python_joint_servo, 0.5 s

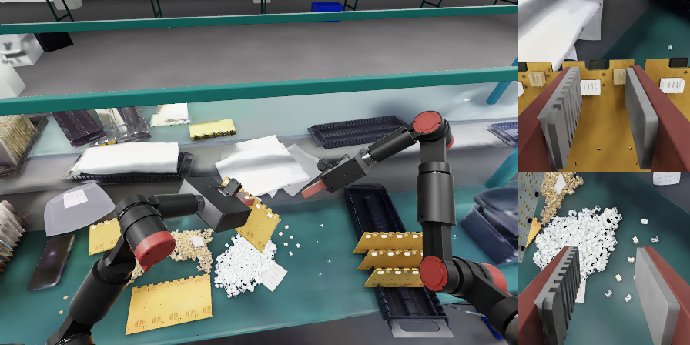R joints 149 -94 -78 -62 35 115 -35, 532 -130 196, 4 69 -73, 76 -50 -43, 28. L joints -103 -101 143 -120 4 84 -9, 507 38 195, 57 -56 -60, -70 -71 0, 22. Torso joints 540. Base. Head 0 45. Camera 108 2 685, 71 0 -70, 0 -100 0
right.servo_j([2.597, -1.635, -1.355, -1.079, 0.605, 2.012, -0.614])
right.gripper.move(0.028)
left.servo_j([-1.804, -1.756, 2.488, -2.087, 0.076, 1.465, -0.158])
left.gripper.move(0.022)
torso.move(0.540)
base.move(0.000, 0.000, 0.000)
head.move(0.000, 0.786)

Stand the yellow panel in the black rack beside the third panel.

right.servo_j([2.627, -1.921, -1.234, -1.045, 0.376, 1.973, -0.345])
left.gripper.move(0.000)
head.move(0.000, 0.784)
